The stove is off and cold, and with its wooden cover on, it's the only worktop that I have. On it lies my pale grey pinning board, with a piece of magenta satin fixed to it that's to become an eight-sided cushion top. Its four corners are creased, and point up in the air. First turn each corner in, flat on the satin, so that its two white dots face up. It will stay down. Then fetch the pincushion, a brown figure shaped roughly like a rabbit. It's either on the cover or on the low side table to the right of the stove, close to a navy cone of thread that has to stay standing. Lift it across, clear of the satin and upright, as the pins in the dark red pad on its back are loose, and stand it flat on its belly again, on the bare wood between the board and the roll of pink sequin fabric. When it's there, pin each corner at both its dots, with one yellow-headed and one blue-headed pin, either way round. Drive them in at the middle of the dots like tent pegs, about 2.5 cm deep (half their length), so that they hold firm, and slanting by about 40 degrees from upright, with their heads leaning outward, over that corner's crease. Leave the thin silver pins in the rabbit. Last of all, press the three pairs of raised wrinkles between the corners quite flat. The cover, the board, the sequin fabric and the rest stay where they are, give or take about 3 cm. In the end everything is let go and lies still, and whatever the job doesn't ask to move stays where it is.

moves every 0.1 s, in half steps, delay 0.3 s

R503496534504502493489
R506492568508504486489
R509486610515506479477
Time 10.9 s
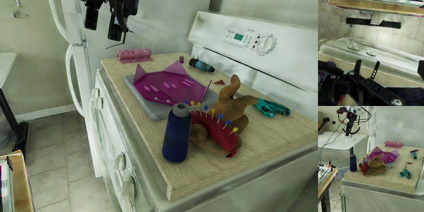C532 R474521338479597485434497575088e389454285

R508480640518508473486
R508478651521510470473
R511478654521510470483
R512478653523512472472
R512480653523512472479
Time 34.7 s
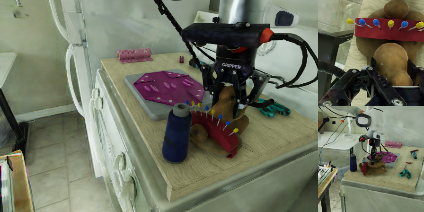C532 R540558336503599484435514575048e431459305

hold
hold
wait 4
R501480499
R500460500
R497424503
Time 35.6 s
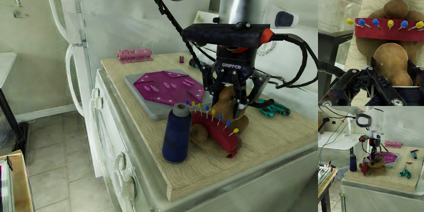C532 R540558336503599484435514575048e431459305

R494392506
R475388537501502499490
R454396569501504499490
R433428605503506500490
R420456629503508500490
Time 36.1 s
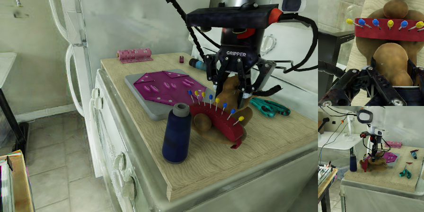C532 R541552337502598483435514575048e431459305

R416476636503510500490
R417484635503512500490
R419486630501512501490
R421486630501512501490
R424488633501512501490
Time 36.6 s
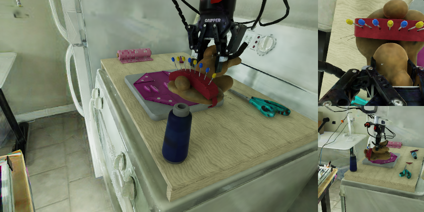C532 R530540358502598483438515577048e427458308

R427492636501512501490
R428494637503512503490
R430496636503512503490
R431496637503512503490
R431496637501512501490
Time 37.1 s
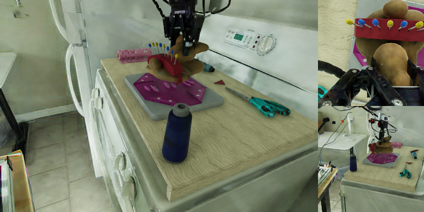C532 R515539384502598482443515581048e427460315

R433498639501510501490
R434498637500510503490
R438500636499510501490
R443500635500510500490
R450512627500510500490
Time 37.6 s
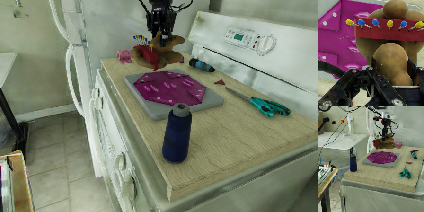C532 R502540407500599483448514584048e430464323

R454520618500508500490
R469542588500506500490
R483558562
R497560534
R507552518
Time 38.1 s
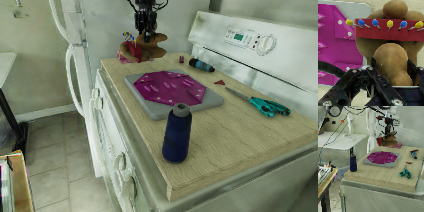C532 R487544434499599483452514587048e434474338

R511528511
R510506507
R508492503
R507486501
R507486501
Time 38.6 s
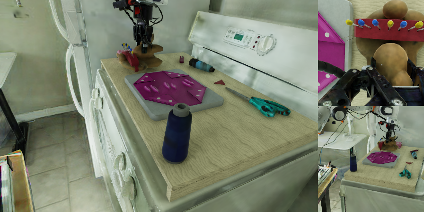C532 R485555440497598481453515587048e436481345

R508486500
R506488497
R501490496
R500492494
R499498493
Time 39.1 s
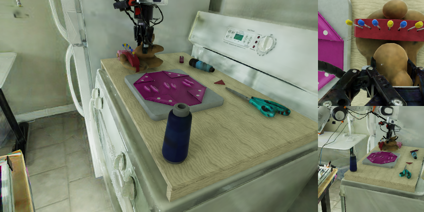C532 R486555441498598483453514587048e436481345

R497502494
R497506494
R497506494
R497502497
hold
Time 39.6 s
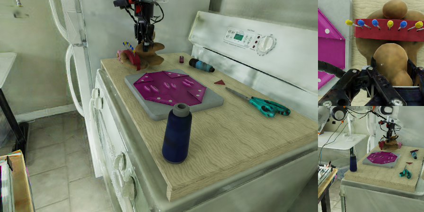C532 R486554441498599484453514587048e436480344

hold
hold
hold
hold
hold
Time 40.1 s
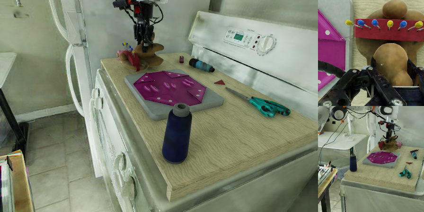C532 R486554440499599483453514587048e436479343

R501510501
R501518501
R501522501
R501522501
R501522501
R503520503
R503514503
R503510503
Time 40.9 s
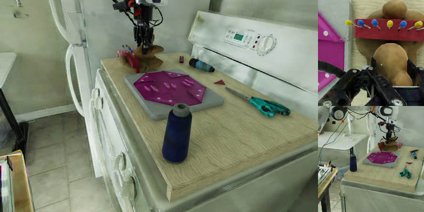C532 R485556440498599483453514587047e436479343

R503508503
R503506503
R503506503
R503506503
R503506503
R503506503
R503506503
R503506503
R503506503
R503504503
R503504503
R503504503
R503504503
R503504503
R503504503
R503502503
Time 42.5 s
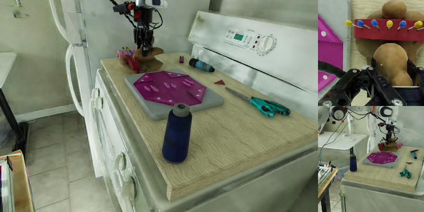C532 R485558440498599483453514587047e436479343

R503502503500500500533
R503502503500500500533
R503502503500500500533
R500500500500500500525
R497490500499500499516
R497484500499500499508
R496484499
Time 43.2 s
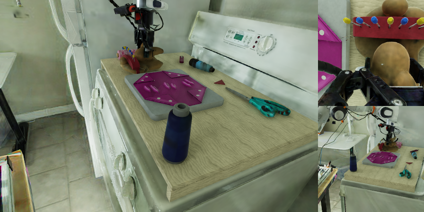C532 R486560440498599484454514588068e437480344

R496490496
R494494492
R496496490
R497496492
R499498493
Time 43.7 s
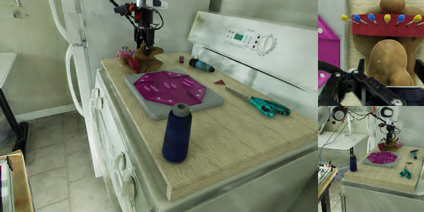C532 R486559442499599484453513587080e436480344

R499498496
hold
hold
hold
hold
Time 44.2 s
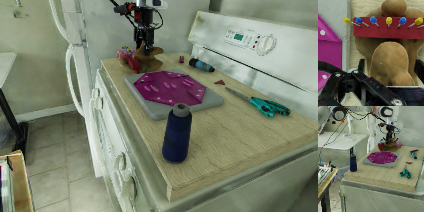C532 R486559440499599483454515587080e436480344

R499476499
R499454499
R500416500
R500388503
R493386510506482503466
R485396516510466504466
R476440521514444506460
R468478521516430507460
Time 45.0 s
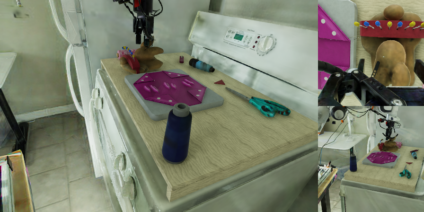C532 R485547439500598482454516588079e435479343

R462506521517420506461
R460522520518416504470
R460524514520414503480
R459520510518414501489
R458516509520414500500
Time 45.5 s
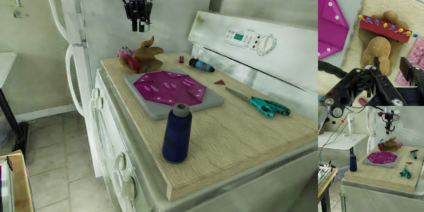C532 R481535443503599490427509568035e432475341

R456514507518414499500
R456512507518416496500
R456510507518416493500
R456508507518416493500
R456506507518414490500
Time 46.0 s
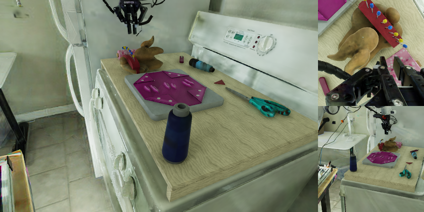C532 R475538447507600501403506523019e428469334

R456510510518416490500
R455516512518416487500
R458532511516432490500
R460548509514446491500
R476550504511466494500
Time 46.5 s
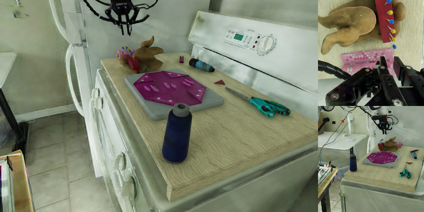C532 R467539450509599513405512472019e423464328

R487548501510478499500
R497528500508488500500
R499510501508492500500
R499498504508494500500
R496494507507494501500
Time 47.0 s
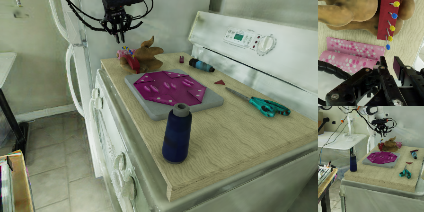C532 R462548451509598519416518449019e421462326

R496492507507494501500
R497492508507494501500
R497494506507496501500
R497496503
hold
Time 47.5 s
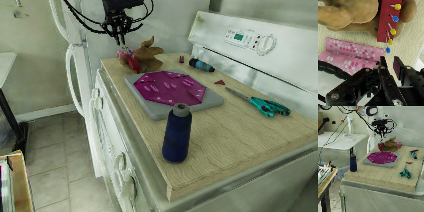C532 R462549450509598520417519448019e421462325

hold
hold
hold
hold
hold
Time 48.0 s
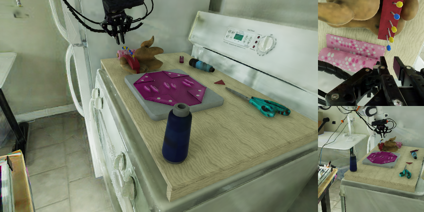C532 R462548451509597523417520447019e421461324

R503510497
R506516494
R507520493
R508520491
R508520494
R507516496
R507516496
R508516497
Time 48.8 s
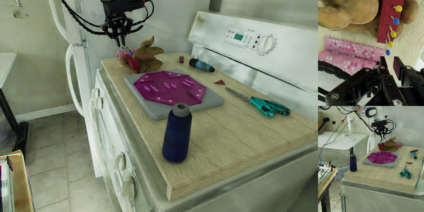C532 R463551450508597523417520447019e421461324

R508512497
R507508499
R504506501
R503504503
R503504503
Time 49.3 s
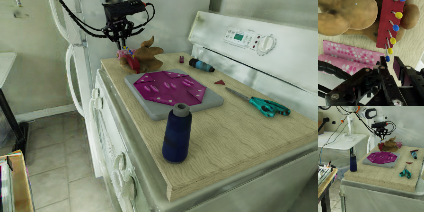C532 R464553449508597523417520447019e422461324

R503502503
R503502503
R503502503
R500502503
R499502504
R499502504
R499502504
hold
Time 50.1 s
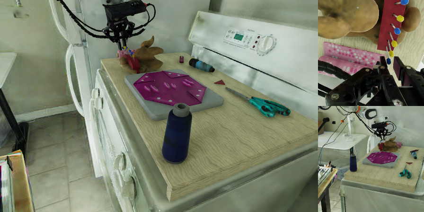C532 R464554448509597523417520447019e422461324

hold
hold
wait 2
R500498503500498500481
R500498503500498500481
R500498503500498500483
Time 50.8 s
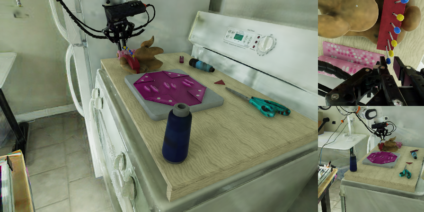C532 R464554448508597523417520447019e422461324

R500498503500500500493
R500500500500500500495
R500500500500500500495
R500500500499500501495
hold
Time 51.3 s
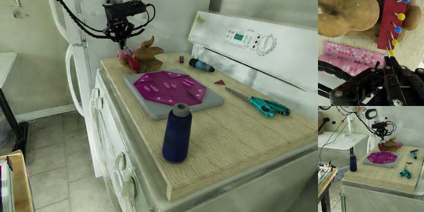C532 R464554449508597523418520447006e422461324

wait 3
R499500496
R499500496
R499500496
hold
R494490500
R490482504
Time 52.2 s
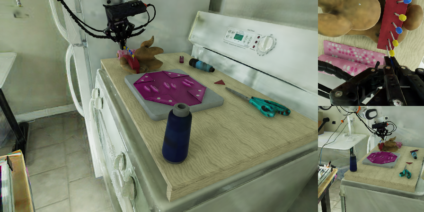C532 R464554449508597523418520447006e422462324

R486472509
R483466509
R477450511
R473436513
R477404506501500499495
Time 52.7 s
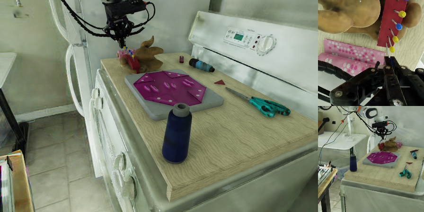C532 R463552450508597523418519446006e422462325

R483380497500500497495
R503386458493488496495
R518402422486474494495
R532440391482464493495
R542470375479458493495
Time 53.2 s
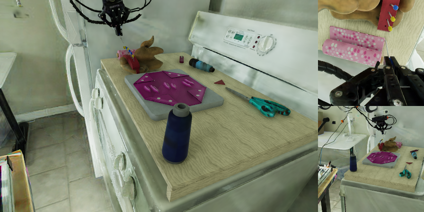C532 R460538452507597522419519445006e420461324

R545490367479456493495
R542502364479456493495
R539510361479456493495
R536512361477456494495
R532536371480460494495
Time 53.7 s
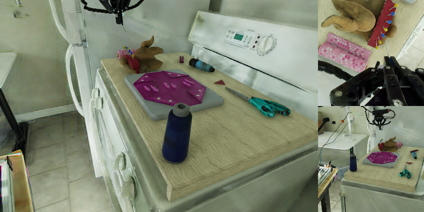C532 R466527435505599512435513425006e415457317

R529558380483464494495
R522586401487476496495
R517602418493484496495
R515606439499490496495
R517604449500494494495
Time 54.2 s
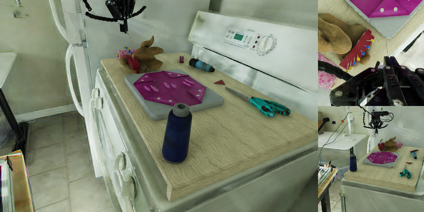C532 R472532415504600500459502409006e410455312

R521588459501496493495
R525572466503498492495
R528554474503500492495
R530542479503500492495
R531534483503500492495
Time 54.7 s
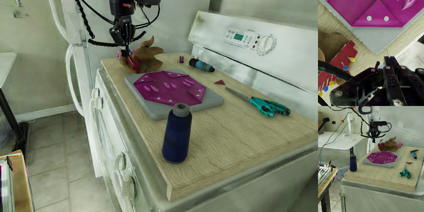C532 R474550406502600496465497406006e409455310

R531530486503500492495
R527522490503500492495
R523516491503500492495
R518512493503500492495
R517508491503500492495
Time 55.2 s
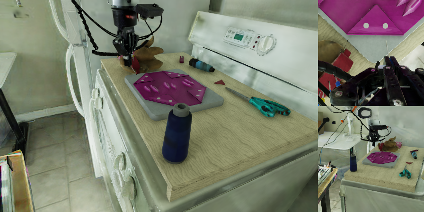C532 R476556403502600497465498406006e410455310

R517508491500500492495
R517508491500500492495
R511508491501500493495
R506506494
R501502496
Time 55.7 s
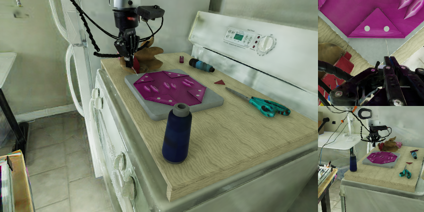C532 R477557404503600497465499406006e411455311

R499496496
R497492497
R499494499
R499496499
hold
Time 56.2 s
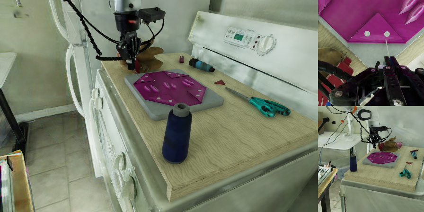C532 R479558403506600498465500406006e411455310

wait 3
R501506499
R504510496
R507514496
R508514497
R507512501
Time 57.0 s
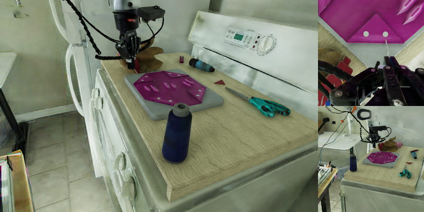C532 R479558402506600498465500406006e410455310

R506508503
R506506506
R504506507
R504504507
R504504507
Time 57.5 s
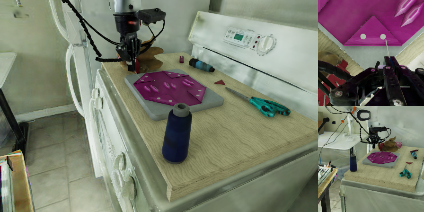C532 R480559401506600498464500407006e410455310

R503506506
R503504506
R501504504
hold
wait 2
R501496501
